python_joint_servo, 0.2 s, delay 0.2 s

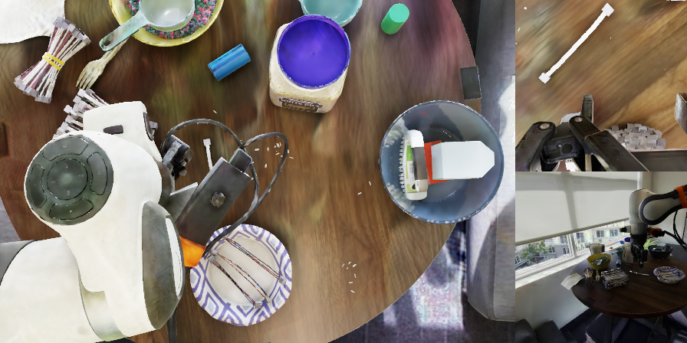R joints -4 15 14 -97 -5 110 -44, 623 86 97, -1 -2 -100, -83 55 0, 68. Camera 614 -64 852, 5 3 -100, 0 -100 -3
arm.servo_j([-0.072, 0.263, 0.244, -1.691, -0.092, 1.928, -0.771])
arm.gripper.move(0.068)

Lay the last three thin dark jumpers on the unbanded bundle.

arm.servo_j([-0.141, 0.024, 0.202, -2.019, -0.016, 2.043, -0.820])
arm.gripper.move(0.067)
